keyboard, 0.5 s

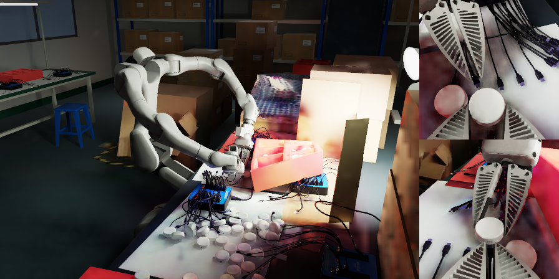R 137 809 1751, 14 52 84, 99 -6 -13, 8. L 150 819 1817, -25 80 -55, -86 8 51, 46. Camera 845, 0 34 94, 100 0 0

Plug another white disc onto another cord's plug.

R> d3 r2 w10 x8 L> d1 r1 s1 x45
